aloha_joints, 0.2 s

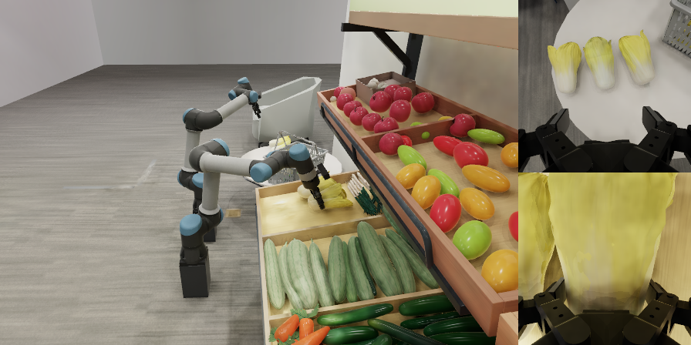R joints -216 -81 73 -97 -71 -40, 622 -436 302, 39 12 -91, 13 -99 -7, 85. L joints -133 -77 62 -97 -105 49, 400 775 348, 43 8 -90, -6 -99 -12, 85. Camera 304 -1731 1091, 3 90 -44, 100 -4 0
[-2.326, -1.336, 1.090, -1.690, -1.830, 0.856, 1.00, -3.765, -1.416, 1.266, -1.688, -1.241, -0.694, 1.00]

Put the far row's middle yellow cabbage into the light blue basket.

[-2.326, -1.336, 1.090, -1.690, -1.830, 0.856, 1.00, -3.765, -1.418, 1.268, -1.688, -1.241, -0.694, 0.53]
